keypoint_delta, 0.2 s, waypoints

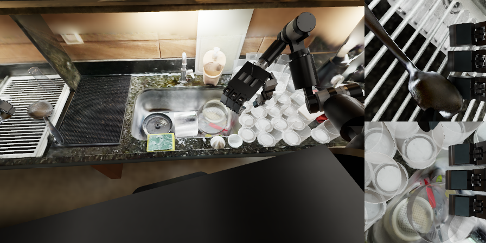R 292 552 436, 37 91 20, 92 -38 3, 34, tips -111 -65 131, -103 -105 130, -78 -123 131, -57 -142 123. L -887 651 479, 10 99 -2, -97 10 23, 29, tips -110 69 128, -99 101 127, -76 119 125, -53 139 119. Base. Head -14 57. Camera 675, 0 84 54, 100 0 0

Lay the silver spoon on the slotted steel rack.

R501499500502498500494503499t500500500r500501500 L494491502502500498494501501i500500500m500500500 B500500500 E501495
